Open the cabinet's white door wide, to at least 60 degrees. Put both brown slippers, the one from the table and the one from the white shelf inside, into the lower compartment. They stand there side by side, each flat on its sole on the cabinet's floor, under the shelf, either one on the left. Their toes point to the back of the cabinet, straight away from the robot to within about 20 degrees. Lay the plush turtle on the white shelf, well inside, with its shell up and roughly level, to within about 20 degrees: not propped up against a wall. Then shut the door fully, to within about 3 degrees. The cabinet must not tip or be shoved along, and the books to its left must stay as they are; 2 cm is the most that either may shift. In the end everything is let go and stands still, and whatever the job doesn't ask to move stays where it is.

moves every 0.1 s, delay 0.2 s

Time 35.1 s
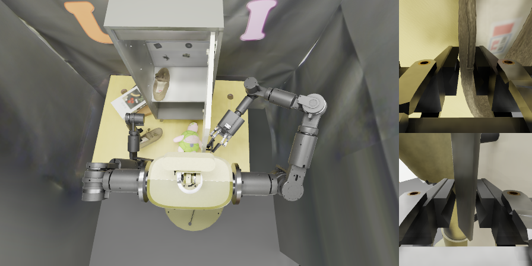C572 R516725305440526424421500562021e613665333 L390837347489599490565500424014e409778292

R504500500
R503499501500499500500
R503499500
R503500500500499500500
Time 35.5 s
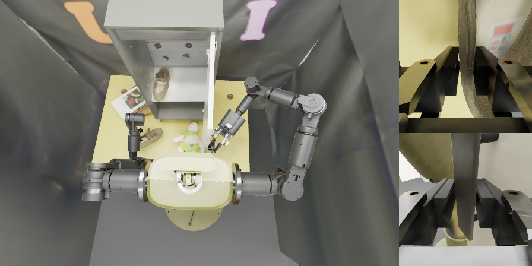C572 R518725305442526423420500560021e613665333 L390837347489599490565500424014e409778292

R502500500
R502500500500499500500
R502500500
R502500501
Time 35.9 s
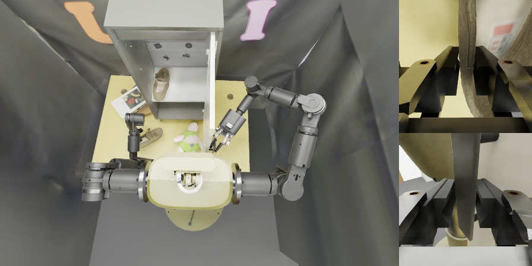C572 R519725305443527422419500559021e613665333 L390837347489599490565500424014e409778292

R502500501500499500500
R502500500
R502500500
R502499500500499500500
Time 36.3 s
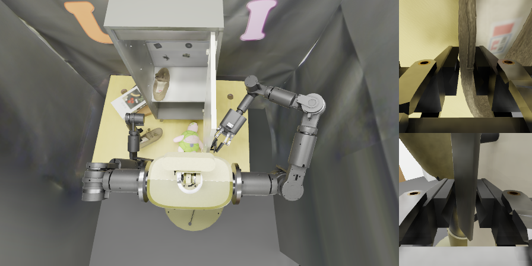C572 R520725305444527422419500558021e613666333 L390837347489599490565500424014e409778292

R502500500
R502500501e502505502
R502500500500499500500
hold
